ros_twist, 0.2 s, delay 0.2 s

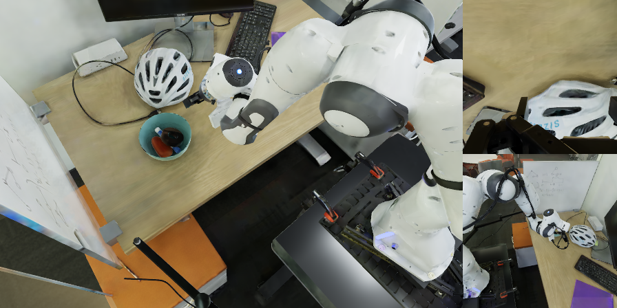R 682 148 114, 53 -3 -84, 11 99 3, 88. Camera 121 510 987, 34 -30 -89, -65 -76 1

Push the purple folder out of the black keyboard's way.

twist: {linear: {x: 0.014, y: -0.277, z: -0.031}, angular: {x: 0.02, y: 0.04, z: -0.30}}
gripper: {position: 0.088}
